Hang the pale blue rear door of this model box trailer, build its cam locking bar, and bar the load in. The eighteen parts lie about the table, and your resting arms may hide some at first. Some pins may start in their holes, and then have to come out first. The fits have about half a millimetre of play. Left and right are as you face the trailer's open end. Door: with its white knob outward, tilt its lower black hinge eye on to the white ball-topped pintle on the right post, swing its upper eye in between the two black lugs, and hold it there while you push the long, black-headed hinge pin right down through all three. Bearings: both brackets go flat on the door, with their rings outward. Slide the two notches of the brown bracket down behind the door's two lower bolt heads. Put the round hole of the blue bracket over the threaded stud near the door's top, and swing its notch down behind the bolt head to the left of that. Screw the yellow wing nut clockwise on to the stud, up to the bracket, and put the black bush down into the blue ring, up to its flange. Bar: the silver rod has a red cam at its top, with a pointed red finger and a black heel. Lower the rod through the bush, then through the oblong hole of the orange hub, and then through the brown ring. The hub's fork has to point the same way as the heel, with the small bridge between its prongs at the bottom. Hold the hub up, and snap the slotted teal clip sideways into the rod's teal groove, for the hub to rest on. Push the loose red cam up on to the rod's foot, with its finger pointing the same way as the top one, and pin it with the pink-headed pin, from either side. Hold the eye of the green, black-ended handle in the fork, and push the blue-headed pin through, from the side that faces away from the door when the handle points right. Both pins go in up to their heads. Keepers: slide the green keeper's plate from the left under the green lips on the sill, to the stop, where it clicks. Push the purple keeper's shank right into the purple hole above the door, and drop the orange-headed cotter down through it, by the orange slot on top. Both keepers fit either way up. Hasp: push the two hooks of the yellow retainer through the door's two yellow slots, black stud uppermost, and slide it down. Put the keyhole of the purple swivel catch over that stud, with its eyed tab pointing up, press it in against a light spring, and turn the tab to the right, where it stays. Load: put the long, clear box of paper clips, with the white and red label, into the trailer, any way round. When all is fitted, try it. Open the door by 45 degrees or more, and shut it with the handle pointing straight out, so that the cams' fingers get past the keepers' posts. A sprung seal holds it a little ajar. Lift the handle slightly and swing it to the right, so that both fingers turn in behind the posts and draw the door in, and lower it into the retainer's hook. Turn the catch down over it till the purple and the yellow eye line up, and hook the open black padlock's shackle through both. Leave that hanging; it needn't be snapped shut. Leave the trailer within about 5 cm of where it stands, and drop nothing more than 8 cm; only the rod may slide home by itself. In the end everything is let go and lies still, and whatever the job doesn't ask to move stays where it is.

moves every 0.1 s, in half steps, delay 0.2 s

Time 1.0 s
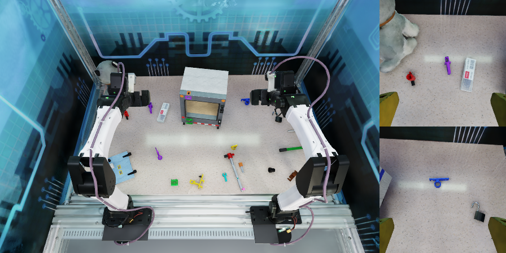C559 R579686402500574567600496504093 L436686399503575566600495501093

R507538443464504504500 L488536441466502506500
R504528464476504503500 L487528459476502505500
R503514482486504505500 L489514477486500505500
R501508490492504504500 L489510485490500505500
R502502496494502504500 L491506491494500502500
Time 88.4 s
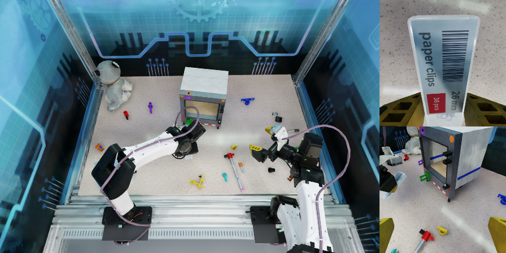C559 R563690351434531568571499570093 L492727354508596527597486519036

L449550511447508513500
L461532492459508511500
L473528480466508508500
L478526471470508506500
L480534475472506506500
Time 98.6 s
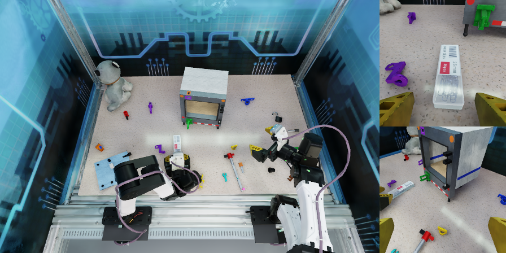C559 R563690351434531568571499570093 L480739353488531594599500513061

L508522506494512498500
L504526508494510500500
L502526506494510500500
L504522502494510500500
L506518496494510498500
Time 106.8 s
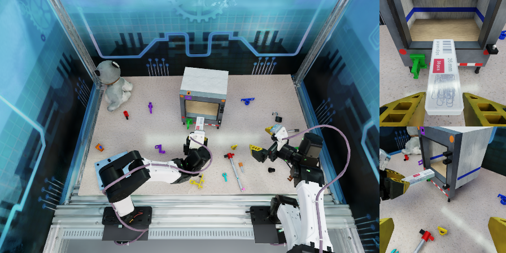C559 R563690351434531568571499570093 L505717366514534593599499486035

L513506575
L516508571500504502500
L520506569500506502500
L520506565500506502500
L518506561500506502500
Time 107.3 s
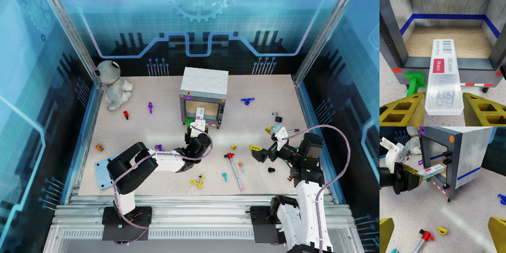C559 R563690351434531568571499570093 L506717381511534593599498489035

L514506537500506502500
L512508529
L512508527
L511508523
L507510524
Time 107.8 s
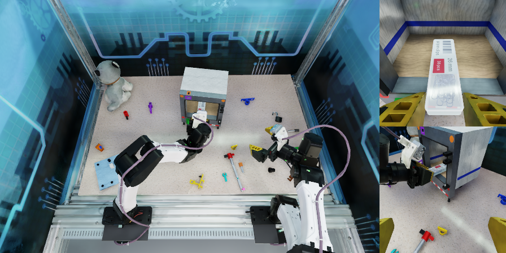C559 R563690351434531568571499570093 L508718391513534593599499487035

L507510522
L507512524
L507510518
L505512514
L507514514
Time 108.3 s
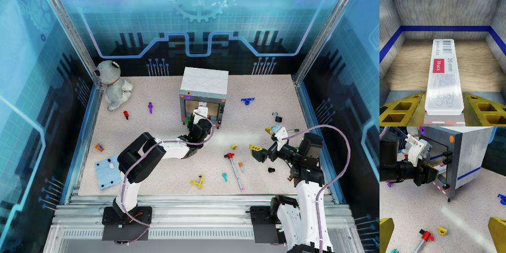C559 R563690351434531568571499570093 L509717396513533593599499487035

L505516516
L505518514
L503520510
L504518506
L504514502
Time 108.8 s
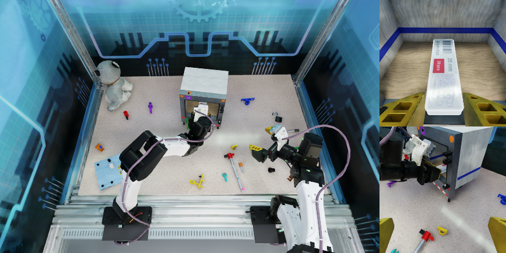C559 R563690351434531568571499570093 L509718399513533593599499487035

L504510502
L502508502
L502508502
L502508502
L502508502
L502506502
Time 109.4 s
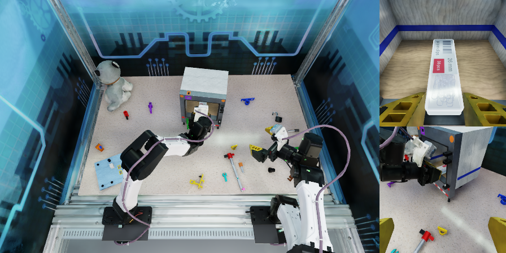C559 R563690351434531568571499570093 L509719399513534593599499486035

hold
hold
hold
hold
L500502500500500500524
L500500498500500500524
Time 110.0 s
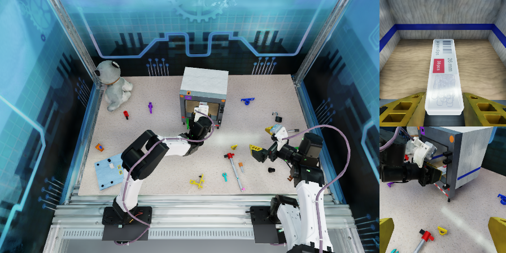C559 R563690351434531568571499570093 L510720399514534593599499486035

L500500498500500500515
hold
hold
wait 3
R515506509488512505460 L501496488
R529510518479524509460 L503494476
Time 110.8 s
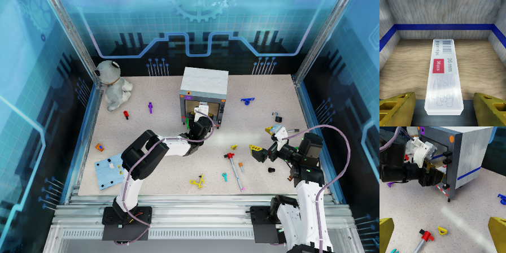C559 R563690351434531568571499570093 L510720399514534593599499486058

R542516528471534512465 L500492466
R552518533465542514485 L492488460
R554516533463544514492 L488478439
R556512533463546514500 L485464423
R556512533463546514500 L463458418502506498500
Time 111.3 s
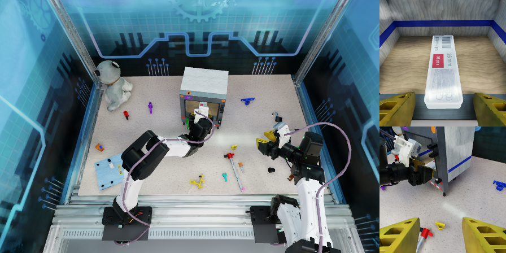C559 R567693354441537572580511560040 L510721397514534593599500485058

R558512531465546514500 L441454423506512494500
R545508521473536510500 L445462449506510494500
R543508519475536510500 L446464463509522491500
R543508519475536510500 L440464474511532491500
R539504520478532507500 L440468472510530493500
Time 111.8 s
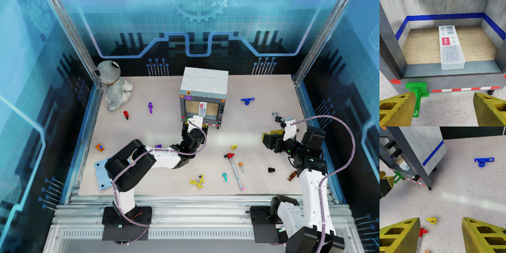C559 R576697360455549575589529534039 L503717384521534592598500478058

R543506521474534508500 L444458469513536491500
R545508521473536510500 L454452465517544489500
R541506520476532507500 L460462462513542491500
R543508519476534507500 L456462463515544491500
R547510519475536510500 L459460456515550491500
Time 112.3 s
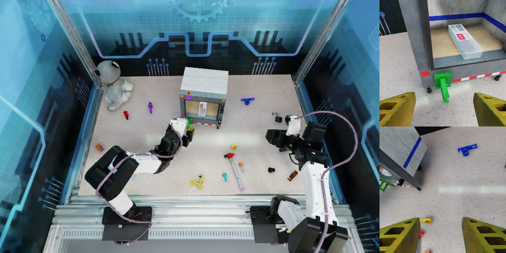C559 R581699363464557574592537516039 L487717380534532588593498464058

R543506517476534507500 L463466456513546491500
R545508519474536508500 L461468452516548493500
R545508517474536508500 L465470446516554493500
R541508516476532507500 L469476448514548495500
R543510515474534508500 L467474444514552495500
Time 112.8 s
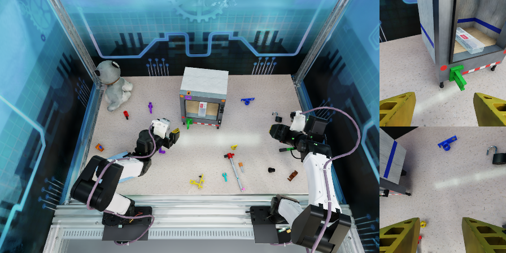C559 R587701367473566570590542495039 L474714378552527581585496447058

R547512515473536510500 L468474436516558495500
R543508515476532507500 L472480438514552495500
R543512513474534508500 L466484434512552495500
R545512511472536508500 L468488428510558495500
R541510512474532506500 L474492435506552498500
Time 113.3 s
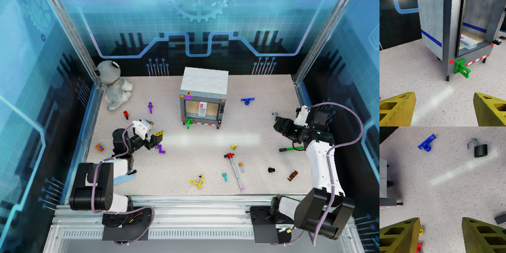C559 R593704371481574564585545474039 L460711374568519571572497431058

R545514511472536508500 L493496450502540496500
R549518511469540510500 L520502459496532496500
R555520515463544510500 L524508466492522494500
R557522515461546510500 L518510475490516495500
R557526511459548511500 L515508481490510495500
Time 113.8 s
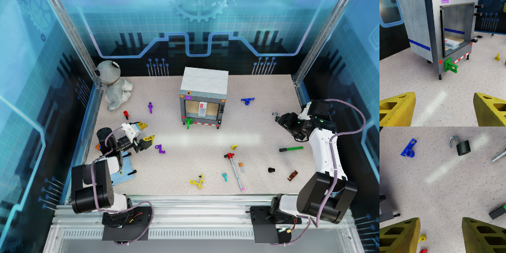C559 R600706375487583554574544450039 L454708368581514557557504418058

R557530507459550511500 L511508483490508495500
R556536505458550509500 L509508487490506497500
R556540503458550507500 L506506492492504496500
R556544503458552503500 L504504494494502498500
R558548502458552501500
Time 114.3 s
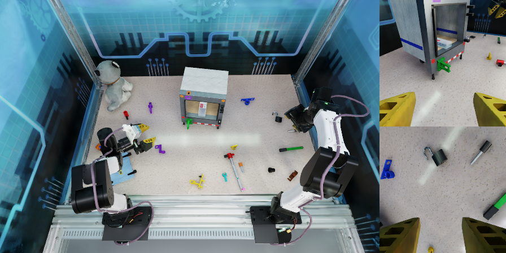C559 R608709381492591541558538427039 L455709366583514553554500416058

R560552500458554497500
R562558498458554495500 L500496500
R560560498459554490500 L500494502
R558562498459554488500 L500494502
R554560493461550488500 L500494502
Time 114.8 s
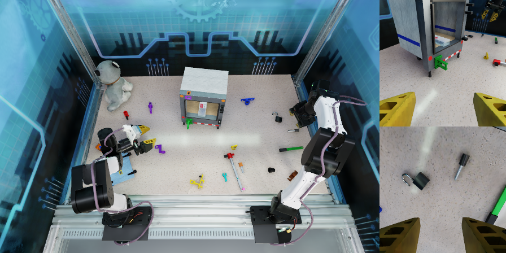C559 R619718388501597523532521408039 L456710366584515552553497415058

R549556487463544490500 L500494502
R541548479467536492500 L500494500
R534538474471528492500 L500496500
R528534470476520493500
R522534469478514493500
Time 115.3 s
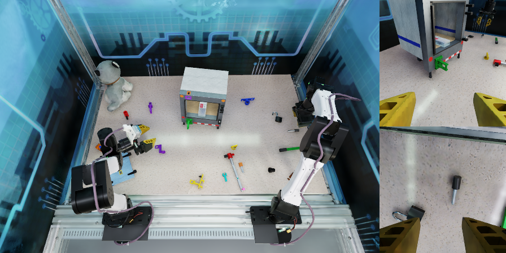C559 R626726392507599510512509401039 L456709366584515552553498415058

R516534471480510495500
R514536473482508495500
R514536473484508497500
R517540475484508495500
R517544475484508495500
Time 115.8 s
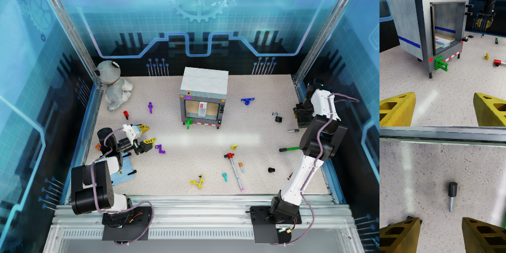C559 R627729392509599506506506400039 L456709366584515553553498415058

R514544473482506497500
R512540471482506497500
R510536471484506497500
R510532471484504497500
R510532471484504497500
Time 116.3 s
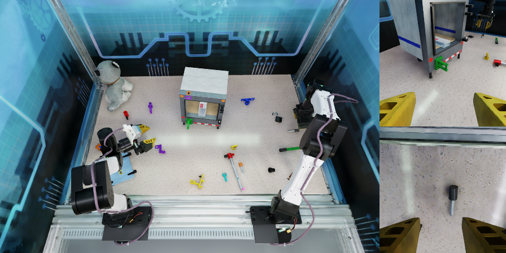C559 R628731392509599506505506400039 L456709366584515553553498415058

R510530471484504497500
R508528473486504497500
R505520480488504499500
R501508486492502498500
R500500492
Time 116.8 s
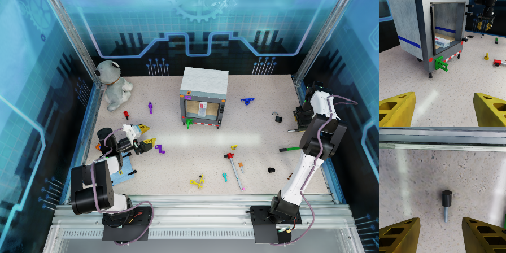C559 R629734390510599502504501400039 L456709366584515553553498415058

R498496494
R496496496
R496496498
R498496500
R498496502
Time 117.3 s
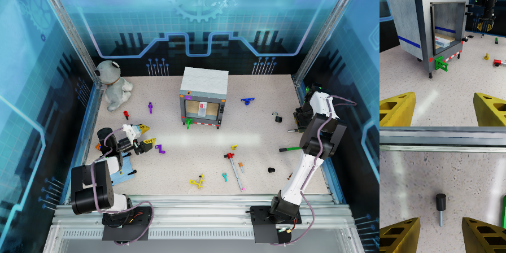C559 R629735388511599498503498400039 L456709366584515553553498415058

R498496504
R498496504
R498496504
R500496504
R502512506
R504524508502502500500
R506534508
R509542509
R508542507504504500500
R508540506
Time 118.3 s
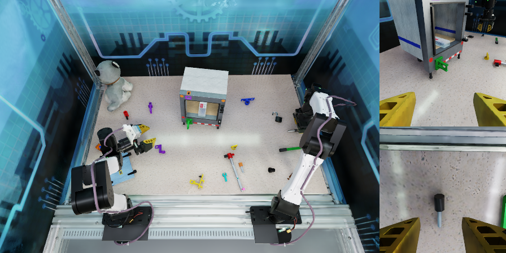C559 R630736388511599498503497400039 L456709366584515553553499415058

R508538504
R510536505
R510538503
R508534504
R506528502
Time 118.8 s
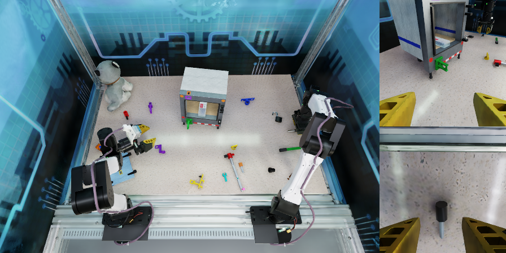C559 R630741389511599498502498400039 L456709366584515553553499415058

R506522502
R506520500
R506520500
R506520500
R504516500
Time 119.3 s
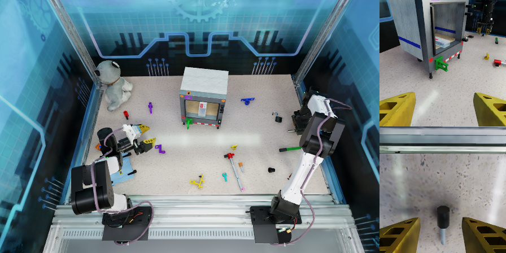C559 R630742389511599499502499400039 L456709366584515553553499415058

R502510502
R500504502
hold
hold
hold
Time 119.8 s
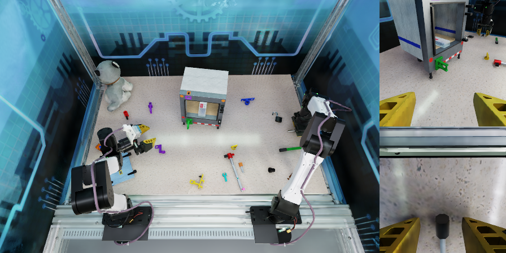C559 R631745389511599499501499400039 L456709366584515553553499415058

hold
R498500498498500502461
R498500498498500502461
R496500498498500502484
R496500500500500502489
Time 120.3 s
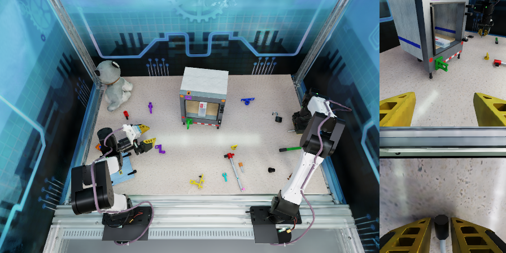C559 R631745389511599499501499400012 L456709366584515553553499415058

R498500498500500502489
R498500500500500502489
R498500498
hold
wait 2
R498468498 L486506495486490505494
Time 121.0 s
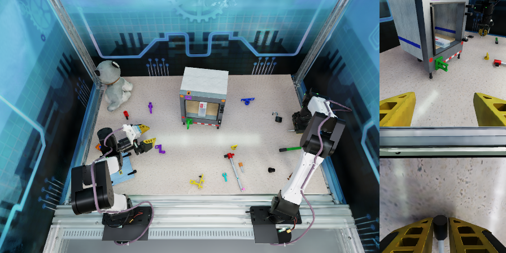C559 R631745389511599500501500400012 L456709366584515553553499415058

R498438498 L471510488474482508494
R500440500 L473508488476482507488
R502446506 L465508488470478508488
R502462504 L455516491460474508492
R500466502 L445514487455470511500
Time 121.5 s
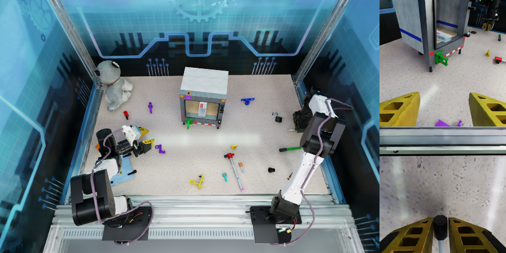C559 R631741389510600498501497400012 L454710363580522556558494419043

R502466508506498496490 L445514481453468513500
R505466510506498496490 L446518475451468513500
R505466510506498496490 L448524469447468511500
R505470510506500496490 L448522467447466511500
R502476506 L448518467449466511500
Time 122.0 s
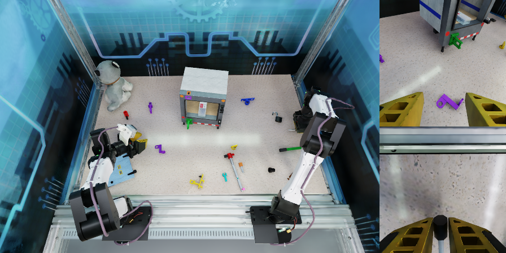C559 R631741388509600496501496400012 L445712362568541561572482433041

R500482502 L448516465449466511500
R500484504 L446514465451466511500
R502490504 L446512465449464511500
L448512463449464511500
L448512463448462509500
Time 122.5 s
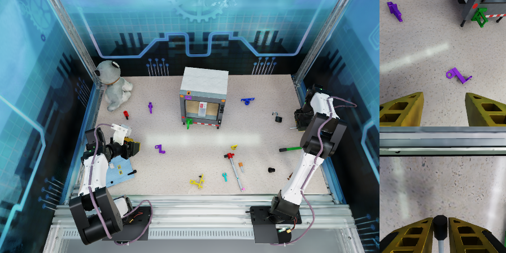C559 R631737389510599499501499400012 L435717357550565557586474456041

R502504500 L446514461446460507500
L445518459444458507500
R502504498 L445516459444458507500
L445516457446458509500
L445514457446458509500
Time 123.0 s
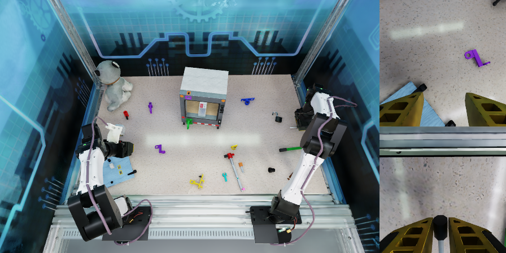C559 R631737389510599499501499400012 L427719353534581547594473477041

L445514455446458509500
L445512455446458509500
L445510453446456509500
L447508451447456511500
L447508449447456511500
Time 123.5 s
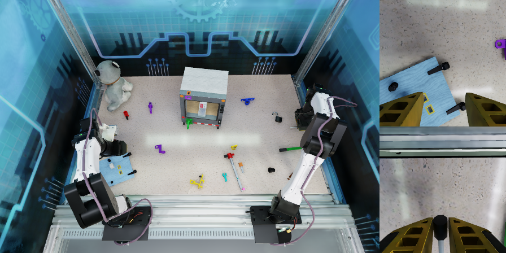C559 R631737389511599499501499400012 L418722350519594529598479503041

L447506447447458511500
L449508447447458511500
L453508447449460511500
L465506450456466509500
L477508453468474506500
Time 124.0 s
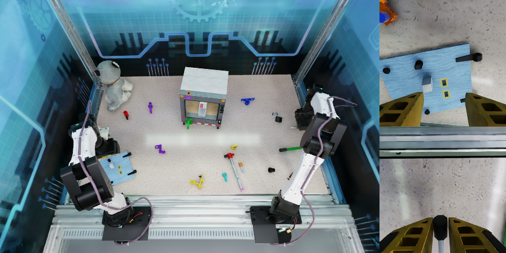C559 R631737389511599499501499400012 L409725346508599506596490527041

L488508461476482503500
L492510464482486501500
L496516466482488499500
L498520466484488497500
L498522468484488499500
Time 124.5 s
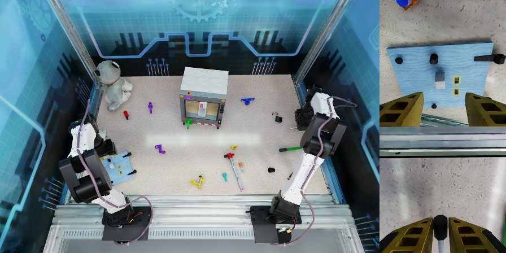C559 R631737389511599498501498400012 L406727344504600497594498535041

L496522470486488499500
L495516476488488499500
L495512478490490499500
L495508478490490499500
L497506476490490499500
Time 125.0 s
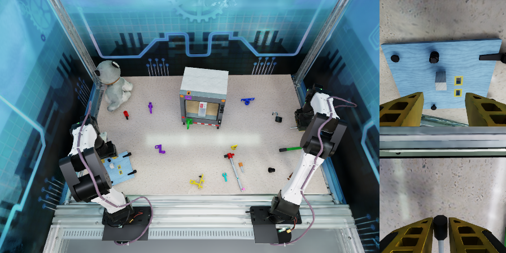C559 R631737389511599499501499400012 L406730342504600494593498536041

L497504476488490499500
L497504476488490499500
L499504476488492499500
L503502480490496499500
L505500482492498498500
